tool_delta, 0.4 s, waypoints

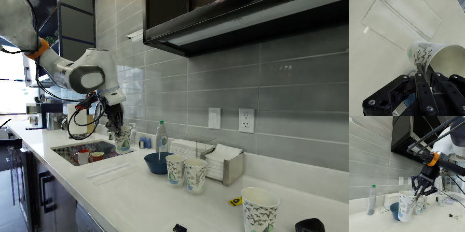R -245 137 739, 2 91 42, 8 -42 90, 7. Camera 348, 0 8 100, 100 0 0

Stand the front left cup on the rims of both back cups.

R347474456506484538501
